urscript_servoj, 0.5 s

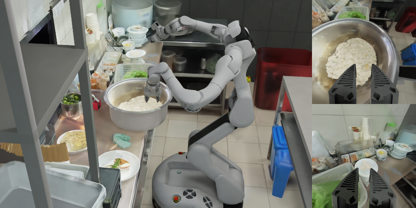R joints -73 -71 17 -103 103 -46 -50, 470 -593 275, 71 -35 -61, -45 -89 0, 43. L joints 23 52 48 -122 -17 66 -63, 335 49 171, 10 -49 -86, -98 -17 -1, 59. Base. Camera 64 2137 1491, 10 -84 -54, -99 -12 0
servoj([-1.2693, -1.2362, 0.2955, -1.7938, 1.7983, -0.8056, -0.8688]) # right
rq_move(163) # right
servoj([0.4035, 0.9087, 0.8358, -2.1343, -0.2979, 1.1489, -1.0950]) # left
rq_move(129) # left
set_base([0.000, 0.000, 0.0000])

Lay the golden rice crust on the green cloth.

servoj([-1.2480, -1.2031, 0.3014, -1.7952, 1.7779, -0.8390, -0.8771]) # right
rq_move(161) # right
servoj([0.1939, 0.8366, 1.1069, -2.0519, -0.3138, 1.1508, -1.0730]) # left
rq_move(127) # left
set_base([0.000, 0.000, 0.0003])
